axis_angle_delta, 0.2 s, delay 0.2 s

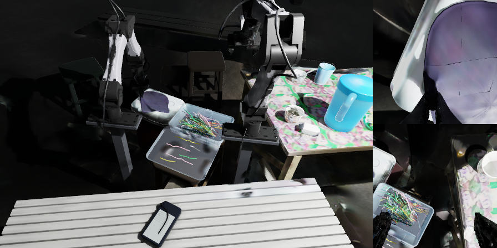R 282 -217 757, 45 7 -89, 14 -99 -1, 92. L 393 294 401, 2 1 -100, 20 -98 0, 9. Camera -716 -136 1229, 74 11 -67, 15 -99 0

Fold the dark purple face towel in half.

right position: 0.0 0.0 0.0; gripper: 9.2
left position: 0.4 1.2 -0.6; rotation: -0.03 0.30 -0.95 7.5; gripper: 0.0
